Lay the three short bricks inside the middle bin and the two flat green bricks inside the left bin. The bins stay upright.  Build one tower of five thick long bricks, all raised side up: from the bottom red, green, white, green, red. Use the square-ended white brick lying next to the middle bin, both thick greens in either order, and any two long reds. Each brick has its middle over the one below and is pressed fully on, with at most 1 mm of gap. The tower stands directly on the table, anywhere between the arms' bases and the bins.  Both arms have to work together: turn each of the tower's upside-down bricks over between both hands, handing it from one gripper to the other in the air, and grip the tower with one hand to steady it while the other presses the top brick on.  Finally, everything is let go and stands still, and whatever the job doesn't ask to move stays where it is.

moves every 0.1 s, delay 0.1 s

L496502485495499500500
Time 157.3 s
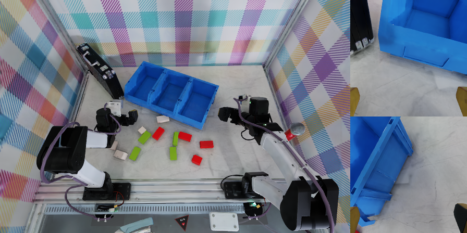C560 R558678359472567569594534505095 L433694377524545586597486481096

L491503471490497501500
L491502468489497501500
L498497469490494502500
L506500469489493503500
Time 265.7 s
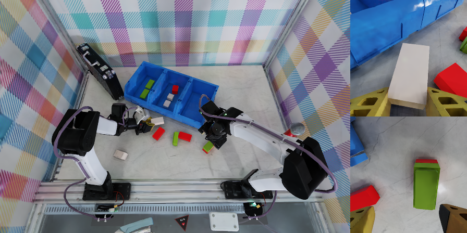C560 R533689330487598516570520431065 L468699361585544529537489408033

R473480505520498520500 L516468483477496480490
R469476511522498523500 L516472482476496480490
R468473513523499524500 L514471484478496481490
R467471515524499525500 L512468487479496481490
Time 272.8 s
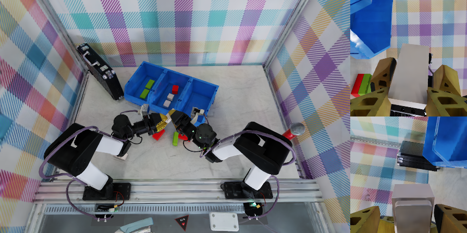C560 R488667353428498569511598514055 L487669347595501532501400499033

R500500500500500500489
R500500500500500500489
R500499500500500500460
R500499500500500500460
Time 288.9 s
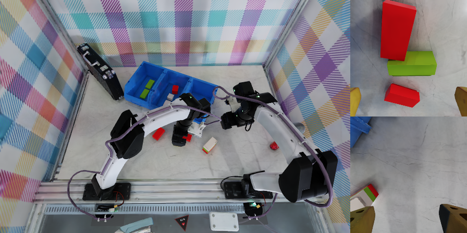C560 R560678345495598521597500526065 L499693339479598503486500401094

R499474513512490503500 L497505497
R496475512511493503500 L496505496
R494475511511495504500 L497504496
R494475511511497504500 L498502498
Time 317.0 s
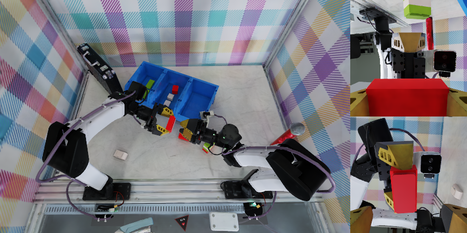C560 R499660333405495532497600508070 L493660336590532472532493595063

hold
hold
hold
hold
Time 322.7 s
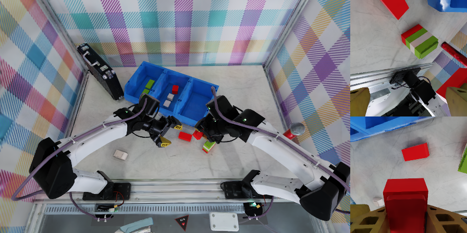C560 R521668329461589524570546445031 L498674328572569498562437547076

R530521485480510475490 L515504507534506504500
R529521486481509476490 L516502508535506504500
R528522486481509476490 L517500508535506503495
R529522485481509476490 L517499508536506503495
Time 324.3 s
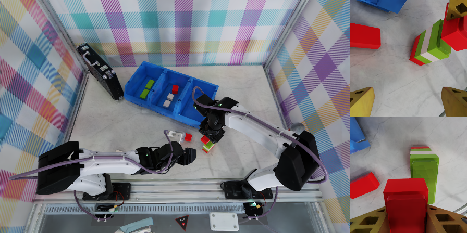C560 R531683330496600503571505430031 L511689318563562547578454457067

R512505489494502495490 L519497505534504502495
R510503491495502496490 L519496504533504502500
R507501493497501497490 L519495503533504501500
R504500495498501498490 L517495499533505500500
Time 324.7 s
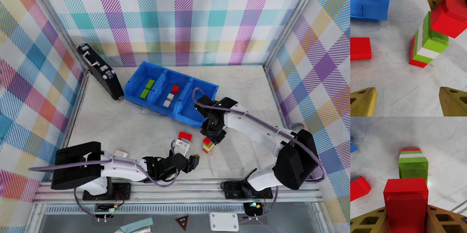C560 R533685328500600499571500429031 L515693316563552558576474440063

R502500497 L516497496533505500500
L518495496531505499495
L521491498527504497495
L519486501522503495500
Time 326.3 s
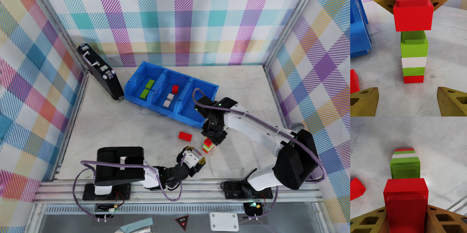C560 R534685327501600498570498429031 L523696317568530567570503428058

L508493502502500496500
L505494501
L503496501
hold
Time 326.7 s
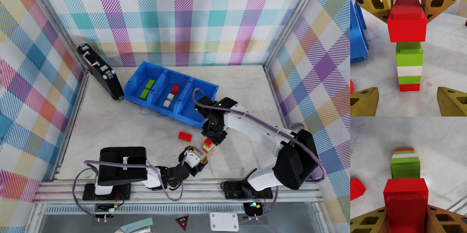C560 R534685327501600498570498429031 L525694318569526567570501428058

hold
L499502500
L499502500
hold
L504505508499499501500
L509508514499499502500
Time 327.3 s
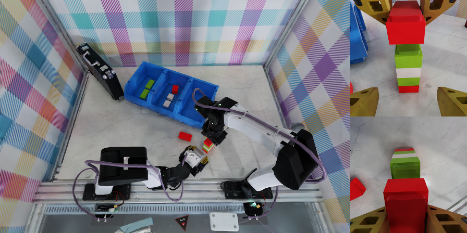C560 R534685327501600498570498429031 L526694318569526568570501428058

L509508514
L509508512
L509509508499500503500
L511509508499500503500
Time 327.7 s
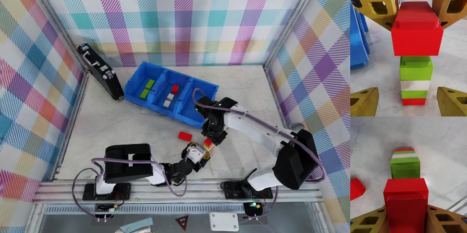C560 R534685327501600498570498429031 L529695323567525569572500430058

L507509505499500504500
L505509504499501504500
L505509503499501504500
L506509503499500503500
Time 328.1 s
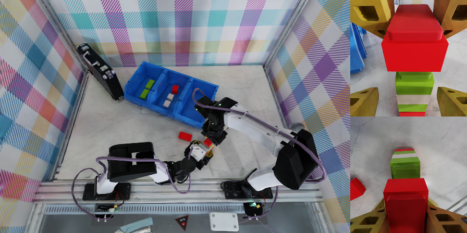C560 R534685327501600498570498429031 L532695325567525570572500431058

L507508503
L505508502499500503500
L502508501499500503500
L499508501499501503500
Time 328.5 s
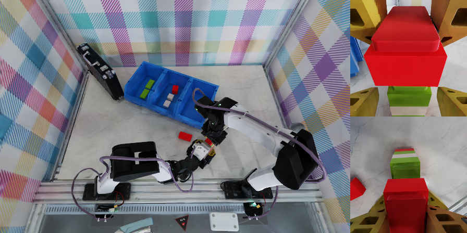C560 R534685327501600498570498429031 L534696326567524570572499431058

L498508500499501504500
L499507500499501503500
L499507499499501503500
L499506499499500503495
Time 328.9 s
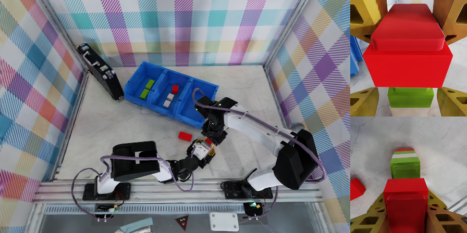C560 R534685327501600498570498429031 L534696327567525570572500431058

L499506499500500503495
L499504500
hold
hold
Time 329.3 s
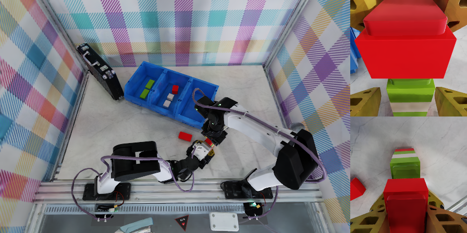C560 R534685327501600498570498429031 L534698326567527569572501430054

hold
L500499500500500499495
L500499500500500499495
hold
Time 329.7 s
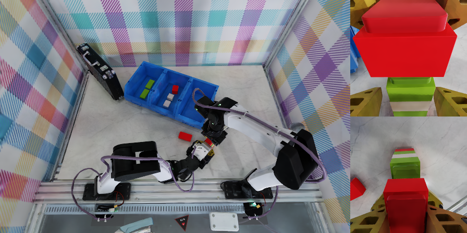C560 R534685327501600498570498429031 L534698326567527569572502430050

hold
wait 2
L500499500500500499495
L500499500500500499495
hold
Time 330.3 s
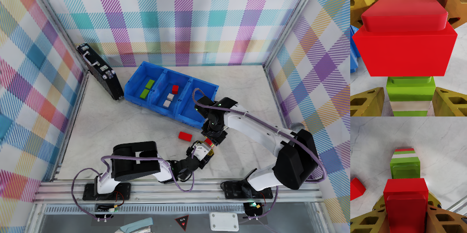C560 R534685327501600498570498429031 L534698326567527569572502430046

L500498500
hold
hold
L500499500500500500460
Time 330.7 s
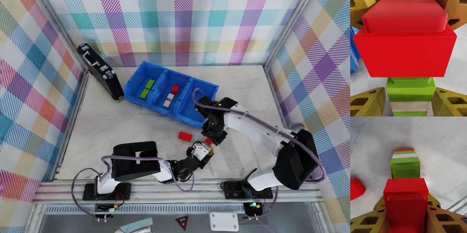C560 R534685327501600498570498429031 L534698326567527569572501430046

L500500500500500500460
L500500500500500500470
L500500501500500500470
L500502501500500500470
L500503500
L500503500
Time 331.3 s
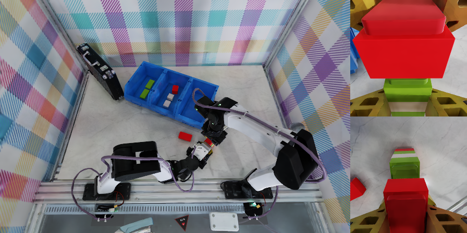C560 R534685327501600498570498429031 L534698326567526569572501430031

L500503500
L500503500
L500503500
L500503500
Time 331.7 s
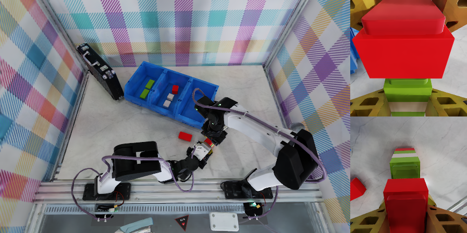C560 R534685327501600498570498429031 L534698326567526569572501430031

L500503500
L500503500
L500503500
L500503500
L500503500
L499503500
L499503500
L499503500
L499503500
L499503500
L499502500
L499502500
L499502500
L499502500
L499502500
L499502500
L499502500
L499502500
L499502500
L499502500
R501503501 L499502500
R502505502500499500490 L499502500
R502507503 L499502500
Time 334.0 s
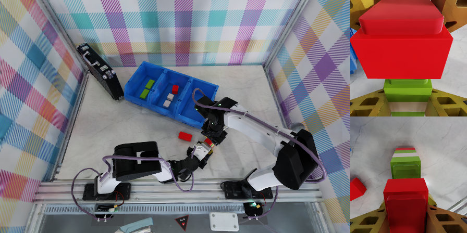C560 R534685328500600499570499429031 L534698326567526569572501430031

R504509502 L499502500
R505512502 L499502500
R506513500 L499502500
R506512498498498498490 L499502500
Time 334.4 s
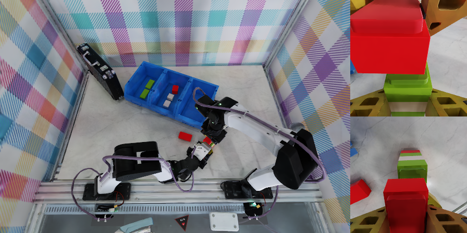C560 R534686329499600500570501428031 L534698326567526569572501430031

R505510497498498498490
R505508497498498498490
R505508496498498498490
R506508496498499498490
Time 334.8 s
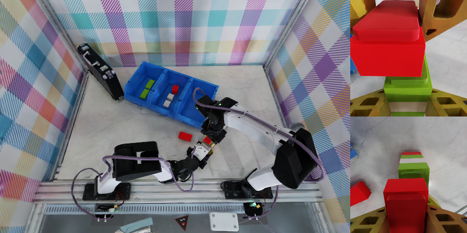C560 R534686330499600500570501429031 L534698326567526569572501430031

R506508496498499498490
R505506497
R502503499
hold
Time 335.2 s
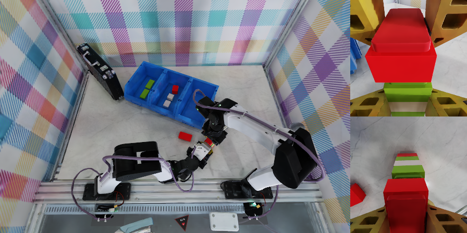C560 R535688329501600499571499430031 L534698326567526569572501430031

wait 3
R502502500
R503504500
R502506500
R500507501
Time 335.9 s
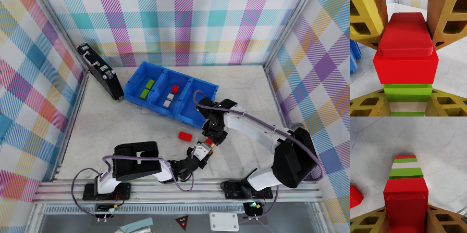C560 R535689329501600498571498430031 L534698326567526569572501430031

R500506500
R500506500
R500505500
R500503500
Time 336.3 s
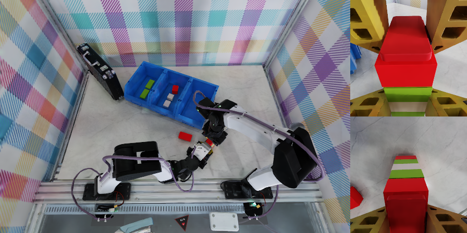C560 R536690329501600499571498430031 L534698326567526569572501430031

R500502500
R500502500
R500502500
R500502500
R500506500
R500509500
R500510500
R501513499
R501516499
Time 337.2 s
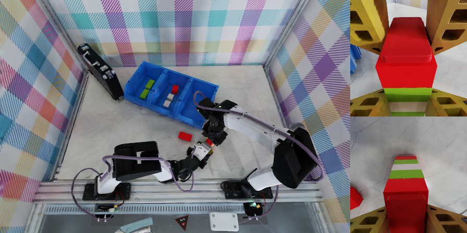C560 R536690329501600499571499430031 L534698326567526569572501430031

R501519499
R501518499
R500517500
R500517500
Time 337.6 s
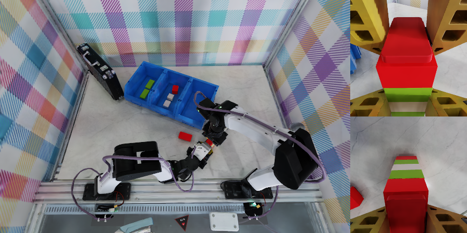C560 R536690329500600500571500430031 L534698326567526569572501430031

R500517500
R500517500
R500517500
R500517500
R500517500
R500509500
R500500500500500500490
R501501499500500500536
R501501499499500500536
R502500497499500499530
R502497496498500499500
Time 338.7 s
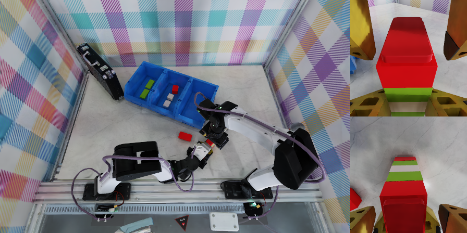C560 R536691329501600499571499430065 L534698326567526569571501430031

R501481497 L500501500500500500535
R501466497500500500500 L499501500500500500535
R501466497 L500500500500500500529
R501459498500500500500 L503489501501500495500
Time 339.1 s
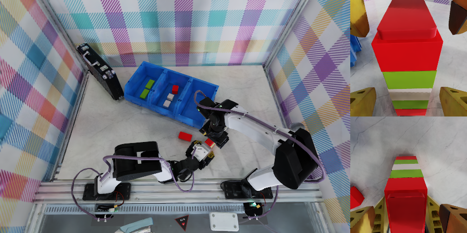C560 R535688330500600500571500430065 L533702326566531569571504430064

R502454496500500500500 L505484501502499493500
R501451497501500501500 L505483502502499492500
R504458493499500499500 L498480494502499492500
R508467487496500497500 L490476485502499491500
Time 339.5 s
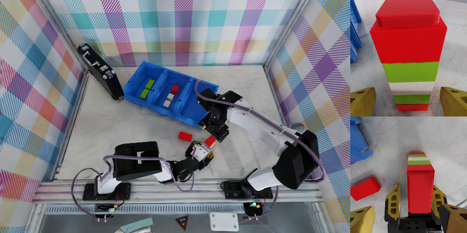C560 R533676333497600503571504430065 L532703326565532569571505430064

R509476486496500497500 L484474479501499493500
R508483488497500497500 L485464477502499491500
R507489489497500498500 L492451480502499489500
R505489491 L494450486502498488500
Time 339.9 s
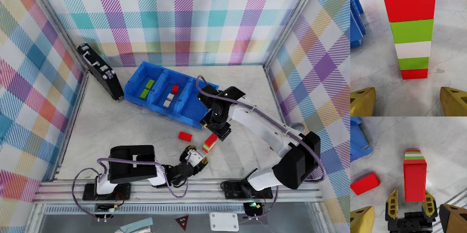C560 R534673331499600501571501430066 L525703319565535567569508428064

R504489493 L496452491502497489500
R504489493 L497458493502497490500
R503490494 L497464494501497491500
R502492495 L498469495501497491500
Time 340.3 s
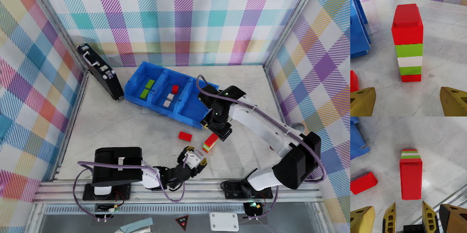C560 R535672330500600500571500430066 L523695316566533568570506429064

R502495496 L499470496501498491500
R501496498 L501469497501498491500
R500497499 L501467498501498491500
R499498500 L502465497501498490500
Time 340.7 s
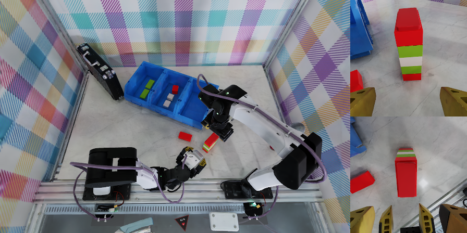C560 R536671329501600499571499430066 L522693315566533568570507429064

L502466497501498490500
L502470497501498491500
L502473498501498491500
L502474499501498491500
